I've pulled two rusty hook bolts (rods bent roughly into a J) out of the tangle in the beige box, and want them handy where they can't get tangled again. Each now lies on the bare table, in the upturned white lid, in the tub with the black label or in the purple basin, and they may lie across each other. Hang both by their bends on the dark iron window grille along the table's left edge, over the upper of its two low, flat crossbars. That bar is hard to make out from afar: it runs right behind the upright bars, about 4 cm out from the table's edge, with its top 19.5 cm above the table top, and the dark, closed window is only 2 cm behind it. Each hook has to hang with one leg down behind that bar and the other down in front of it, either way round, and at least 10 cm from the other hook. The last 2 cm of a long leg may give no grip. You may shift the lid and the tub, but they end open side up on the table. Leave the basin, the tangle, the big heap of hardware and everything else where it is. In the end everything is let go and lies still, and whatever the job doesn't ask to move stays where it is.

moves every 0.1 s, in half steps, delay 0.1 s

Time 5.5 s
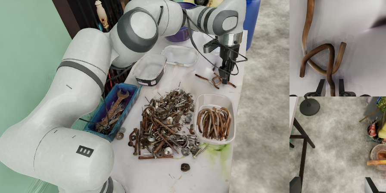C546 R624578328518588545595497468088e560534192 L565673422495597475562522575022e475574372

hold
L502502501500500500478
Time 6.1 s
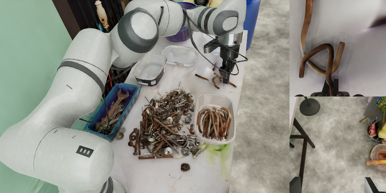C546 R624578328518588545595497468088e560534192 L565673422495597475562522575008e475574371

L499448504500500500492
L491426511503502503492
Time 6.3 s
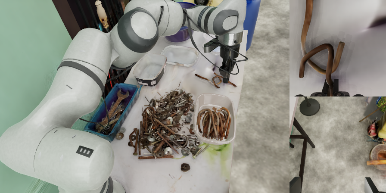C546 R624578328518588545595497468088e560534192 L565669422495597476562522575008e475572371

L483424514507502504492
L467434524518502507492
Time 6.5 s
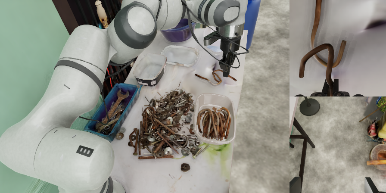C546 R624578328518588545595497468088e560534192 L564661424494597479563521575008e474567370

L452438532523504509492
L445436537528504510492
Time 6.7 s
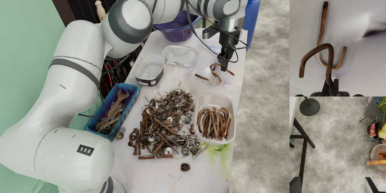C546 R624578328518588545595497468088e560534192 L559655428490599487563516576008e471561369

L446438536528504510492
L469466518516502506492
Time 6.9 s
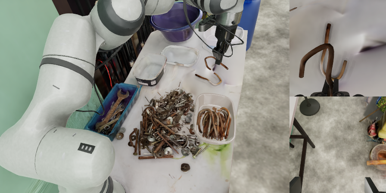C546 R624578328518588545595497468088e560534192 L554648433486599497564511576008e468554368

L490492502
L503510497
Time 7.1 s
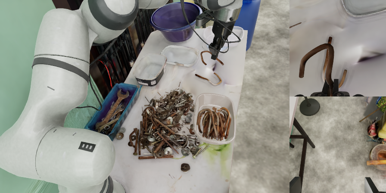C546 R624578328518588545595497468088e560534192 L552646433485599500564510576008e466551367

L502506501
L500494500
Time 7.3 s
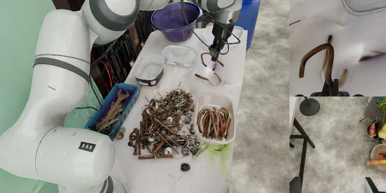C546 R624578328518588545595497468088e560534192 L553647433486599499564510576008e466552367

L500496500
hold
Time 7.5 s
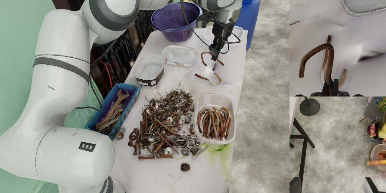C546 R624578328518588545595497468088e560534192 L553646433486599499564510576008e466551367

hold
hold
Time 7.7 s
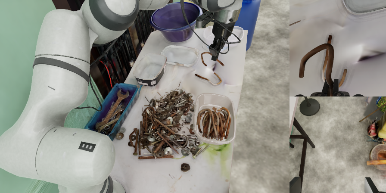C546 R624578328518588545595497468088e560534192 L553647433485599499564510576008e466551367

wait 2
L495502506503500503492e501500498
L477504528512498508492e500496497
